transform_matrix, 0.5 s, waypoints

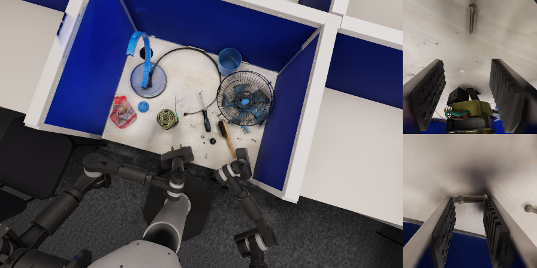R 475 -297 16, 15 -30 -94, 89 45 0, 23. L 437 64 61, 39 23 -89, -55 84 -3, 37. Camera 435 -57 1228, 9 2 -100, 28 -96 0
right matrix: -0.422 0.893 0.154 0.475 0.840 0.450 -0.304 -0.297 -0.341 0.001 -0.940 0.016; gripper: 0.023
left matrix: -0.741 -0.549 0.386 0.437 -0.501 0.835 0.226 0.064 -0.446 -0.026 -0.894 0.061; gripper: 0.037

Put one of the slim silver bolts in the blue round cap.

right matrix: -0.427 0.890 0.159 0.475 0.835 0.456 -0.308 -0.297 -0.346 0.001 -0.938 0.015; gripper: 0.000
left matrix: -0.753 -0.494 0.434 0.420 -0.426 0.869 0.251 0.060 -0.501 0.005 -0.865 0.048
